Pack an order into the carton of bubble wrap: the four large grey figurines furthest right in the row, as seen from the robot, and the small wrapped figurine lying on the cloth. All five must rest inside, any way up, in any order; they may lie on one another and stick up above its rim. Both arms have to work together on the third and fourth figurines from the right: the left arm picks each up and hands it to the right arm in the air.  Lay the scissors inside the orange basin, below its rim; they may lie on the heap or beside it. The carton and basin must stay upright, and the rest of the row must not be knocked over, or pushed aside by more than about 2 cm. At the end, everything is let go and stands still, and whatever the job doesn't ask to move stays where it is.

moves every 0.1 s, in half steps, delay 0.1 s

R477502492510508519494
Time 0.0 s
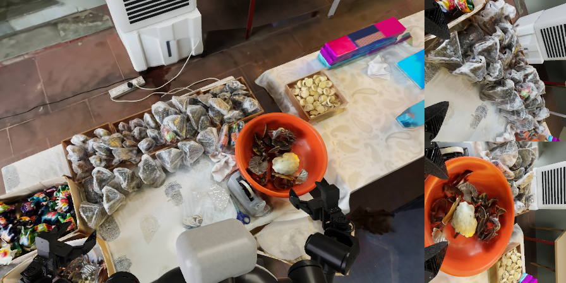C565 R585786341479560577596498528093e574774220 L387787303525560576595500469093e428765196

R455506486523514536494
R448526474524518544488e488430352
R449540466526522548491e516404339
R436562452520522554485e507404364
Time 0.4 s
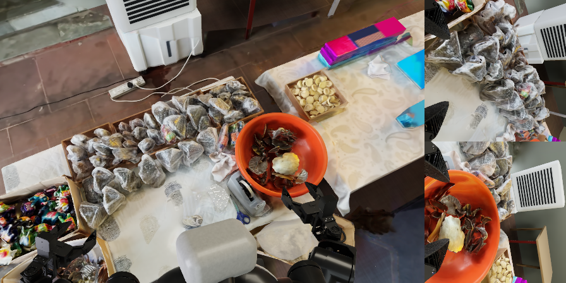C565 R575785341473541587596513524084e567769208 L387787303525560576595500469093e428765196

R426586444508518553488e498426407
R406600446487500531481
R395592455477486514486
R410570468470480493487e560492505
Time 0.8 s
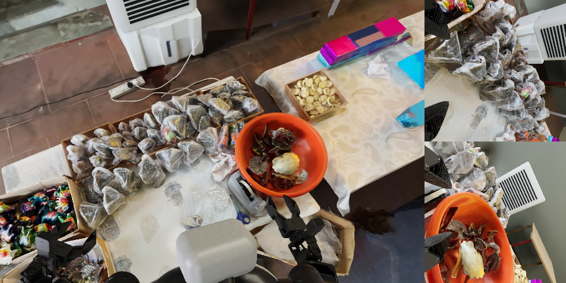C565 R559800332470531590591539517065e569757191 L387787303525560576595500469093e428765196

R424564472465476481493e592500526
R432542478466472473500
R441536487466474469500
R448522498471476467500
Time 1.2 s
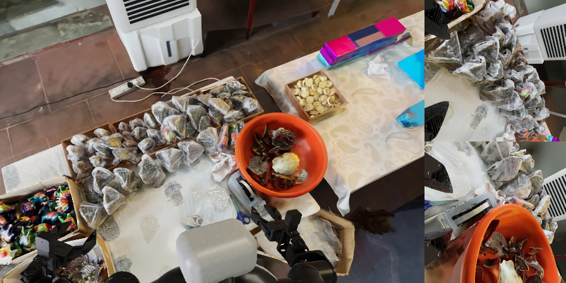C565 R545815325464560572593531522056e581760198 L387787303525560576595500469093e428765196

R452522500471478467500e513570626
R453520506471478465500e478576647
R457522510471478463500
R454522516473482468500
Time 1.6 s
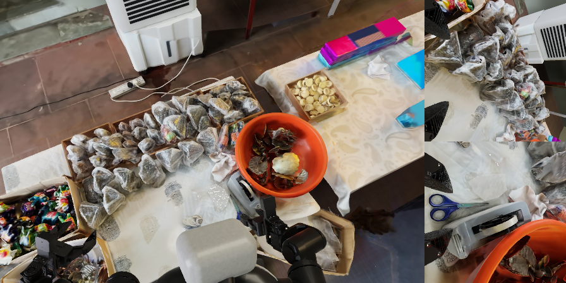C565 R535823322474585547594512531056e583772225 L387787303525560576595500469093e428765196

R469542505465480459500e520508690
R484532503473484466500e514502646
R496518504482488474500e510498601
R505508506491492485500e505496557
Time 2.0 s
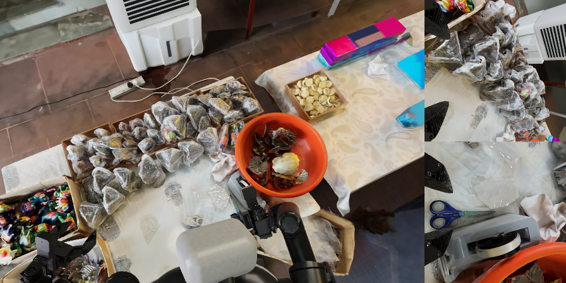C565 R531827322484593534593503537056e584775244 L387787303525560576595500469093e428765196

R501502506
hold
hold
hold
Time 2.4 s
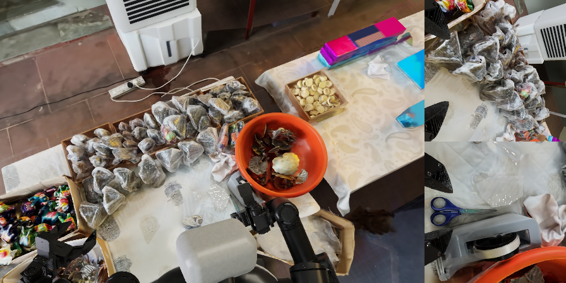C565 R531828322487594532592500539056e584775250 L387787303525560576595500469093e428765196

hold
R497524508500500500483
R495546516500500500483
R493552515500500500481e527488512
R491554513500500500489e544482522
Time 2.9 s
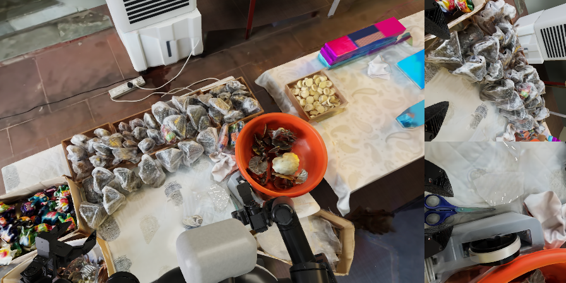C565 R530834325486594532592500538041e583775250 L387787303525560576595500469093e428765196

R497548510498498498494
R495538508
R497526510e520488520
R503520512e524486520
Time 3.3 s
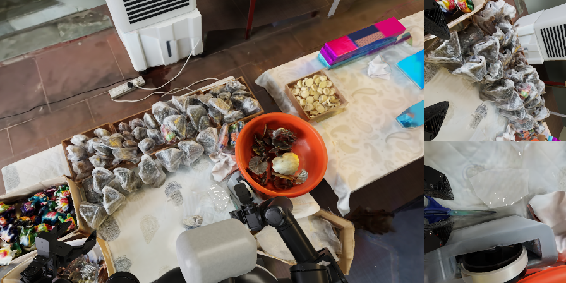C565 R528843327485594531592502539032e589773254 L387787303525560576595500469093e428765196

R509512509
R509506507
R509502509
R509502509
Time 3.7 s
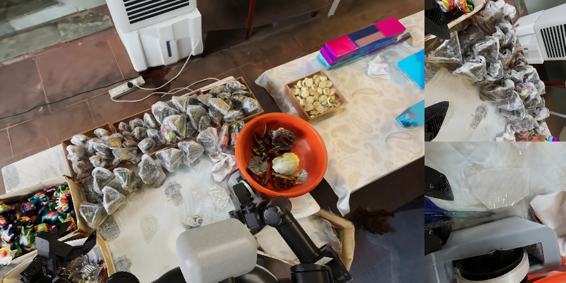C565 R528845327485594530592502540032e591771256 L387787303525560576595500469093e428765196

R509500507
R509500507
R509500507
R509500507
R509504507
R509508507
R509510507
R510512505
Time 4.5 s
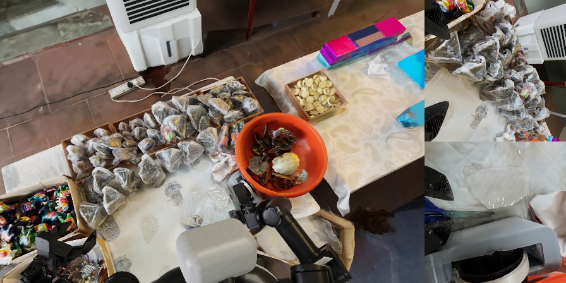C565 R527846327485594531592502539032e591771256 L387787303525560576595500469093e428765196

R512512505e515492507
R512510505e515490507
R512510505
R500500500500500500500
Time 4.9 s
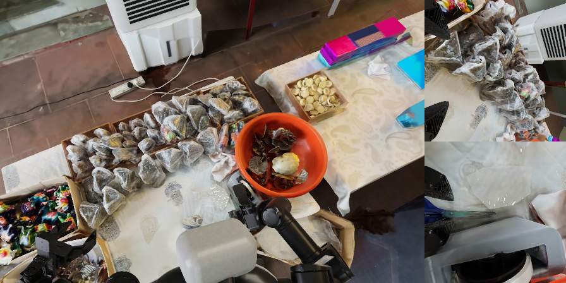C565 R527847328485594531592502540031e593770257 L387787303525560576595500469093e428765196

R500500500
hold
hold
R502500500500500500468
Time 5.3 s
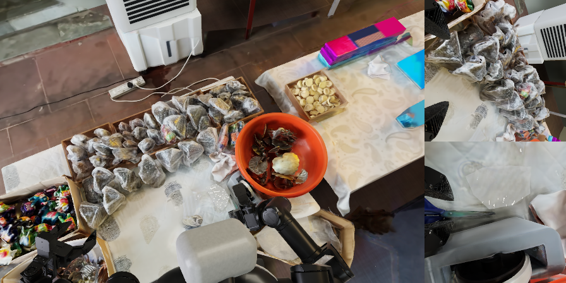C565 R527847328485594531592502540031e593770257 L387787303525560576595500469093e428765196

R502500500500500500468
R498500498500500500478
R496500496500500502489
R496500496500500502489
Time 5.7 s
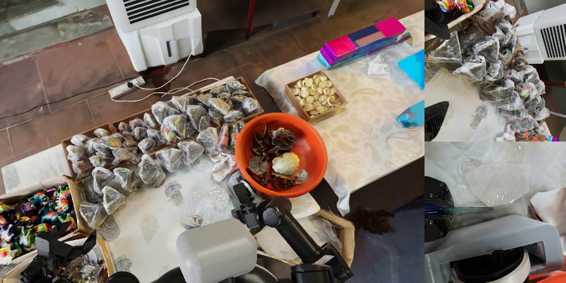C565 R528847328486594531592501539012e593770257 L387787303525560576595500469093e428765196

R496500496500500500489
R498486498
R498472498
R498450506
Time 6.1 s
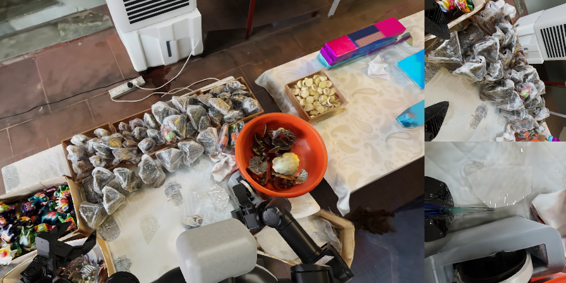C565 R528845327486594531592501540012e593770257 L387787303525560576595500469093e428765196

R498438506e509492515
R497458510e511492515
R503486510
R500498504
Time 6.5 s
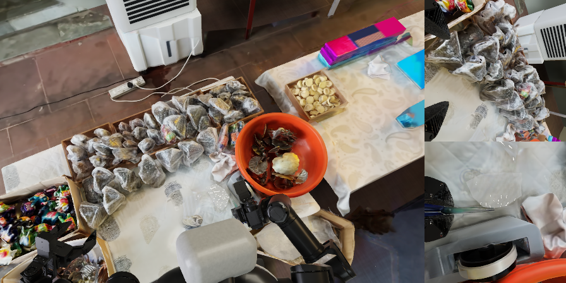C565 R528837327485594531592501539012e594769259 L387787303525560576595500469093e428765196

hold
hold
R500498502
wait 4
R503466506500494500490
R507434511500490500490
R525408542502486500490
R539400556502482500490e557432583
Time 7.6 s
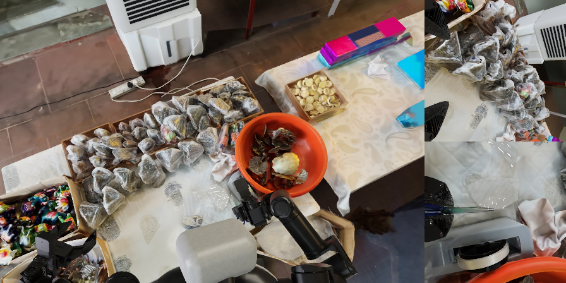C565 R528829328483594529589502545012e596767263 L387787303525560576595500469093e428765196

R559410581504480498490e565414590
R569426588504476498490
R574444595502476498490
R578454603504478498490e543408560
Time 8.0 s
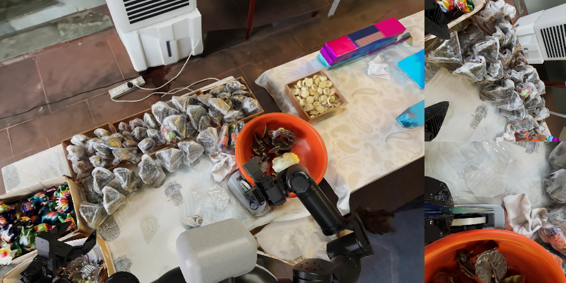C565 R541812344477594525579503562012e606751279 L387787303525560576595500469093e428765196

R583468605504476498490e556382549
R589478608502470498490e552372545
R603492617500466496490e539382541
R618504626500464496490e519402540
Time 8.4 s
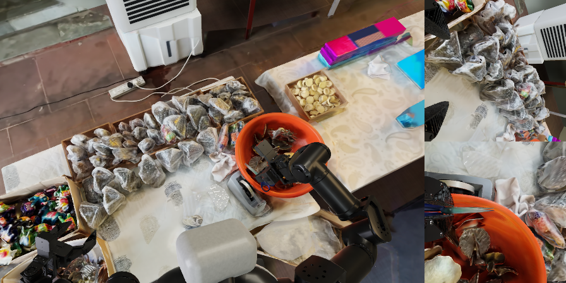C565 R549809358473593524571503570012e611738287 L387787303525560576595500469093e428765196

R624528621501464494490e499436538
R627550611499466492490e479468540
R600568573497476490490e469498536
R555572535497490494490
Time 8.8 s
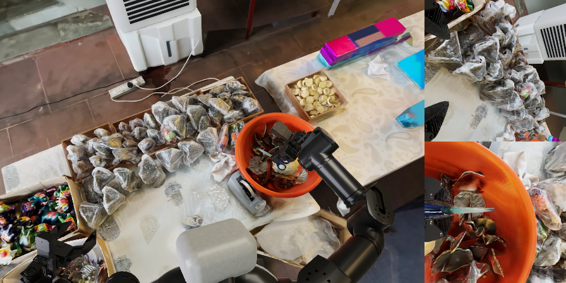C565 R568815380469593519554501584012e611728293 L387787303525560576595500469093e428765196

R509540511
R508516501
hold
hold
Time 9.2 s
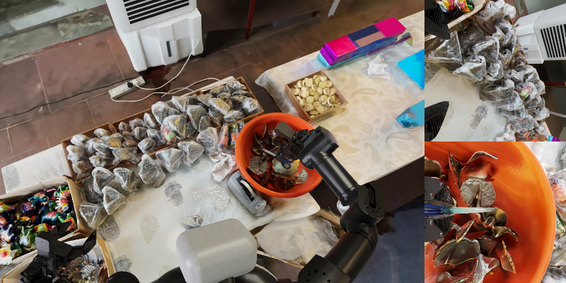C565 R572822383470594516552502586012e607730296 L387787303525560576595500469093e428765196

R498500500500500500521
R498498500500500500521
R500498500500500500518
R500498500500500500507
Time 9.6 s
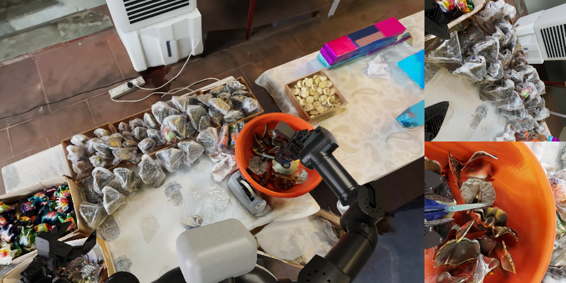C565 R572822382470594516552502586028e607730296 L387787303525560576595500469093e428765196

hold
hold
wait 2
R483476485500508498508
R465452467498514498508
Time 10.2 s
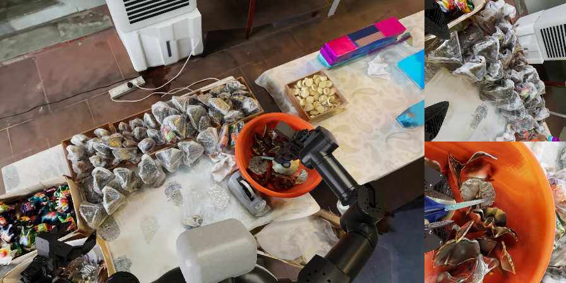C565 R572821382471594516553502585033e607730296 L387787303525560576595500469093e428765196

R426448448498518500518
R407458436498526498514
R390474426496528500520
R384484428496530500514
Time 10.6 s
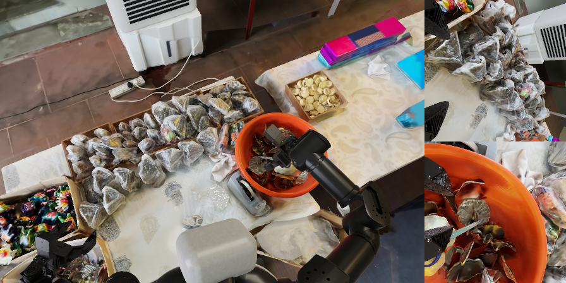C565 R559813370478596519568501573051e608731294 L387787303525560576595500469093e428765196

R384494426494532501520
R384498420492538499514e443556505
R372502405490546495520e452550500
R355502389486554495515e454552494
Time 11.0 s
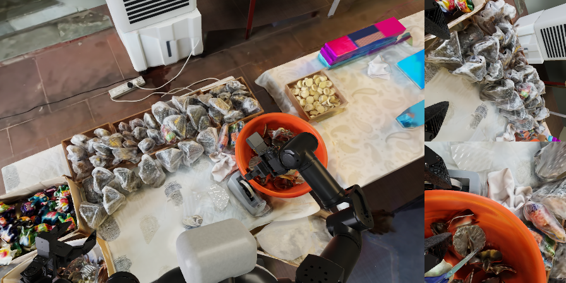C565 R541812361480595522578502562072e600741295 L387787303525560576595500469093e428765196

R349510369481560490517e447558491
R352522351475562488512e437564491
R357534341473558486507e423570487
R364542346475546488500e427542506
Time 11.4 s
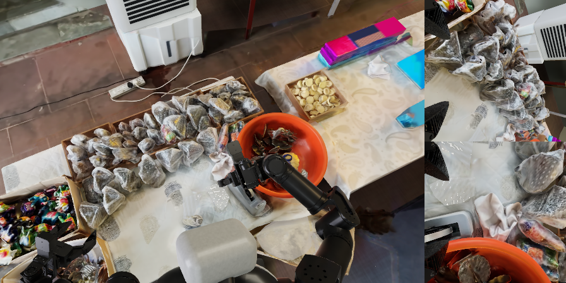C565 R518812350488596526594502534091e593748295 L387787303525560576595500469093e428765196

R374544375484524495500
R395538415495512494500
R401548431496506496500e426506522
R407558440
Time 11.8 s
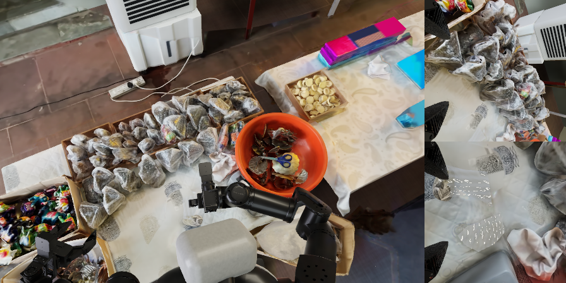C565 R490821326497598517599501514093e576755297 L387787303525560576595500469093e428765196

R431564456
R451562468
R479540484e478498504
R495514492e495490510
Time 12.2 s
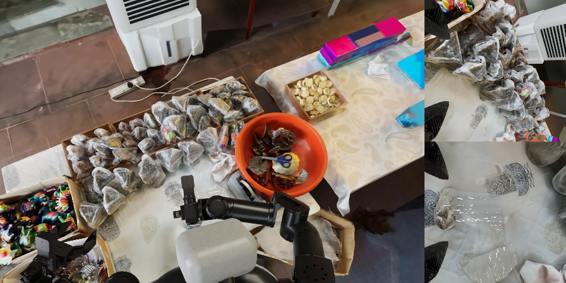C565 R479832319497599516599501515093e566757297 L387787303525560576595500469093e428765196

hold
hold
R502502498
hold
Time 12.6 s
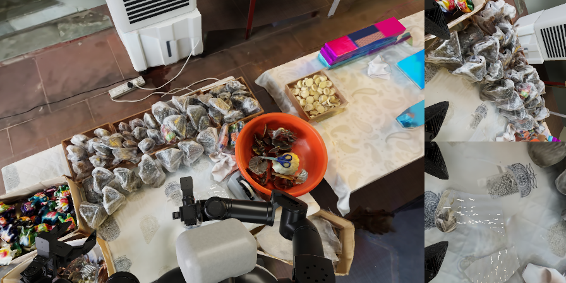C565 R479832319497599517599500515093e565757297 L387787303525560576595500469093e428765196

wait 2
R502524502
R502546504500502500500
R502556504
R498554502
R498544502e490496505
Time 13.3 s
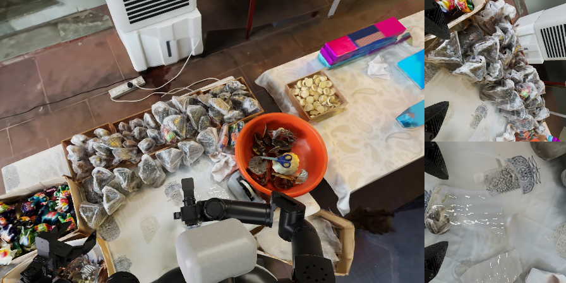C565 R479840321497598517599500514093e564757297 L387787303525560576595500469093e428765196

R500534500e491494507
R499524506
R499520506
R498510502500500500460
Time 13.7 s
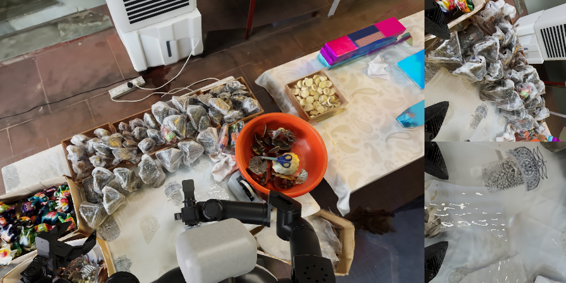C565 R479847322498599517599500514093e562757297 L387787303525560576595500469093e428765196

R498504500500500500460
R496502498500500500460
R498504496500500502460
R498504496500500502460
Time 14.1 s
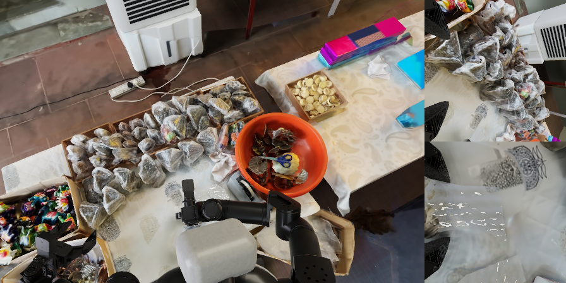C565 R479847322498598517599500514082e562757297 L387787303525560576595500469093e428765196

R498504496500500500460
R498484496
R498464496
R496450500e514480519
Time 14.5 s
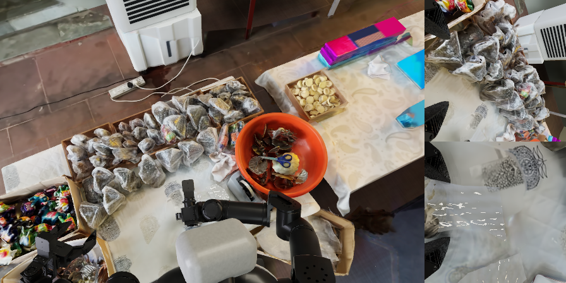C565 R480845321499599517599499514082e562756298 L387787303525560576595500469093e428765196

R496446506e512474523
R499468506
R498490502
hold
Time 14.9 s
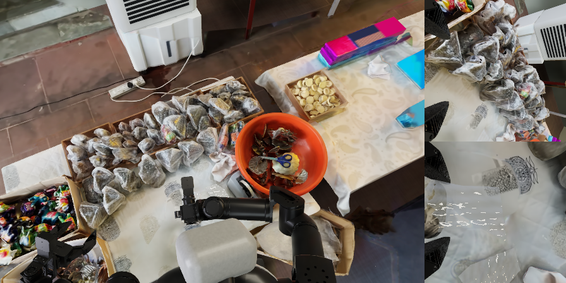C565 R479838322498599517599500514082e565753301 L387787303525560576595500469093e428765196

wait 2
R511466489
R522432478500502502490
R540406473
R557396467500504502490
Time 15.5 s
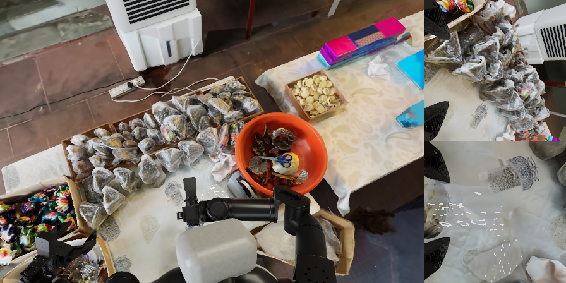C565 R484829318498599517599499513082e570752301 L387787303525560576595500469093e428765196

R581408467500506502490e589438520
R595420470
R616444476502502498490
R621458474500506500490e617438468
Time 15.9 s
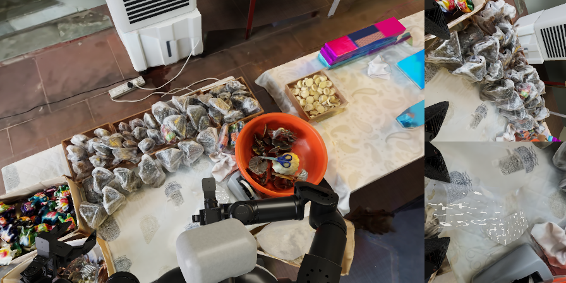C565 R504811311498599516600500509082e592740300 L387787303525560576595500469093e428765196

R627474475500506500490e623434450
R630480479500506500490
R632492481500506500490
R632500483500508500490
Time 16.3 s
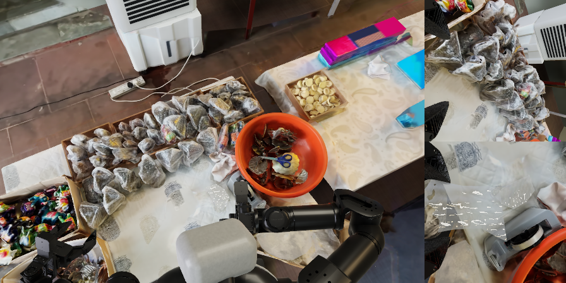C565 R528807306499599516600501505082e613729289 L387787303525560576595500469093e428765196

R632510483500508498490
R632514485500508498490
R632522485498510500490
R634528485498510500490
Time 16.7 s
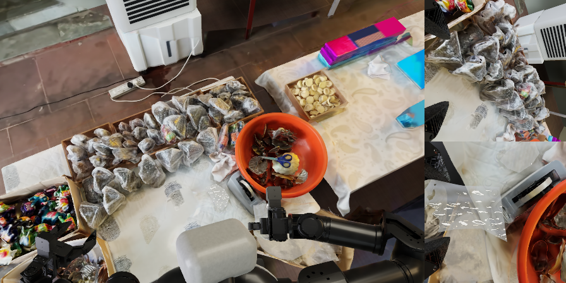C565 R557810303498599515600502500082e631714264 L387787303525560576595500469093e428765196

R636538487498510498490
R632544487498510496490
R630552487498510496490
R626558485498508498490
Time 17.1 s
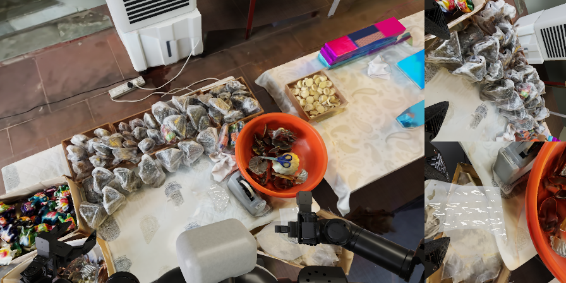C565 R583818301500599515600501494081e635704247 L387787303525560576595500469093e428765196

R624568484498508498490
R620574484498508498490e500488500
R614582484496508498490e500500518
R610586483496508498490
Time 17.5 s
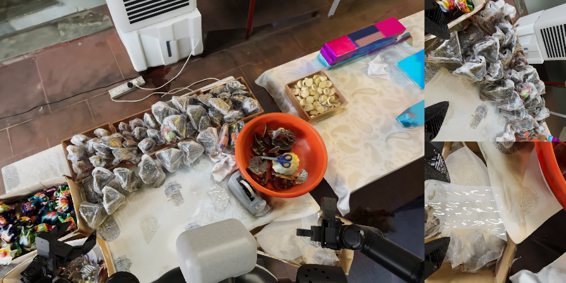C565 R607833299500599515599501489081e635703245 L387787303525560576595500469093e428765196

R598596486496508498490
R592604484496506498490
R576614484496504500490
R570620484496506498490
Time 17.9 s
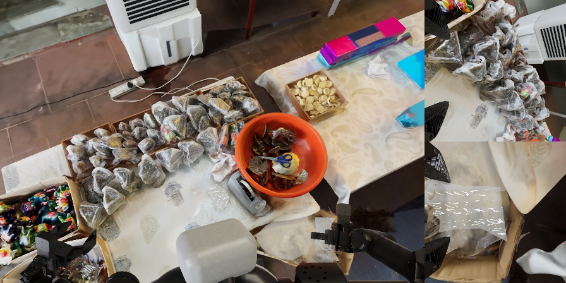C565 R622851298501599515599502484081e634710251 L387787303525560576595500469093e428765196

R549626486496506498490
R537630485
R525610486498502500490
R521590486
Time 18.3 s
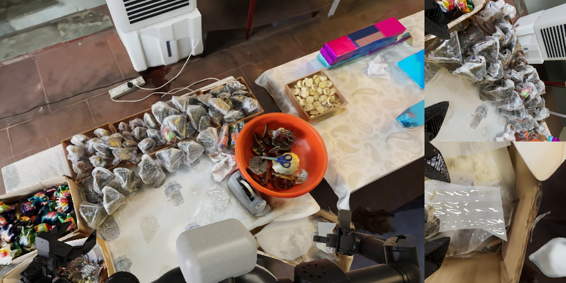C565 R632878298501599514598502481081e628729262 L387787303525560576595500469093e428765196

R515548489
R505516492e495518492
R502504494e501506488
R502502494
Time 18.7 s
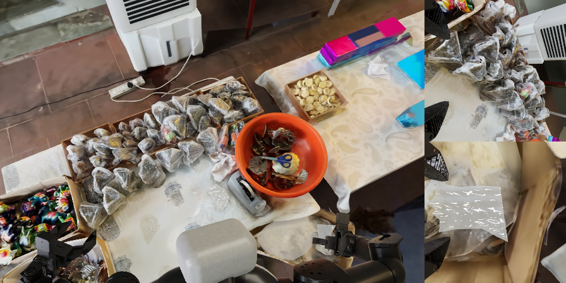C565 R633884297502599514598501481081e624737264 L387787303525560576595500469093e428765196

R502502494
R502502494
R501502494
R501500494
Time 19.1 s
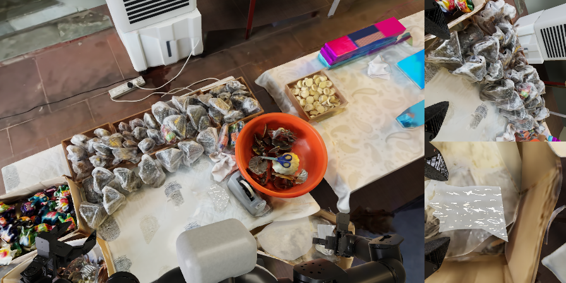C565 R633884297502599514598501480081e624737263 L387787303525560576595500469093e428765196

R501500494
R500500496498500498514
R500500496498500500512
R498500498500500500510
R500498504502500500505
